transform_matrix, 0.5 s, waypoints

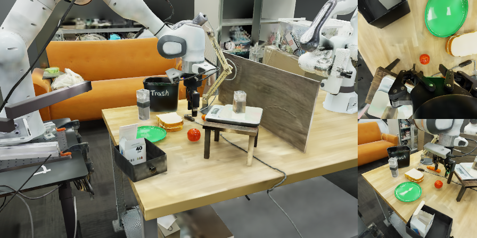R 630 -203 136, -2 -1 -100, 26 97 -1, 79. Camera 103 -1239 576, 38 84 -38, 91 -41 0
matrix: -0.966 0.256 -0.016 0.630 0.256 0.967 -0.010 -0.203 0.013 -0.014 -1.000 0.136; gripper: 0.079

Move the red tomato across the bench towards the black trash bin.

matrix: -0.965 0.260 0.006 0.639 0.260 0.965 -0.006 -0.202 -0.007 -0.005 -1.000 0.085; gripper: 0.078
